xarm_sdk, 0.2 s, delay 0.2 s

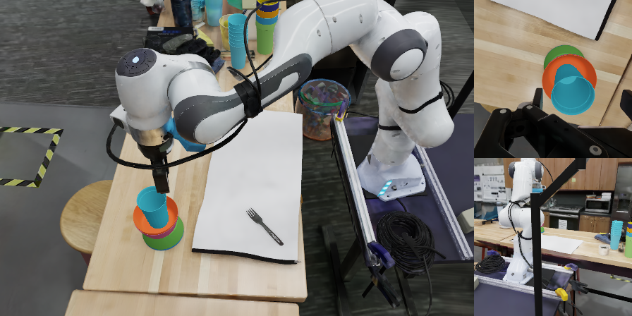R 655 171 267, 1 0 -100, -13 99 0, 88. Camera 515 693 1012, -4 -60 -80, -100 7 0
arm.set_servo_cartesian([654.9, 171.0, 267.1, -179.8, 0.8, -172.6])
arm.set_gripper_position(846)

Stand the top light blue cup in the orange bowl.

arm.set_servo_cartesian([650.5, 169.7, 266.0, -179.7, -0.1, -172.6])
arm.set_gripper_position(847)
